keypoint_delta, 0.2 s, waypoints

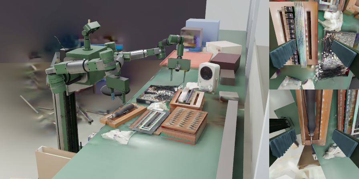R -104 691 1708, 3 100 4, 79 0 -61, 82. L 303 638 1943, -7 98 -18, -94 0 34, 81. Camera 832, 0 34 94, 100 0 0

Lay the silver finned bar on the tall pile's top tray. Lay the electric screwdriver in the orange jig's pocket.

R490476480499502502505500496 L485476508497500501506500499
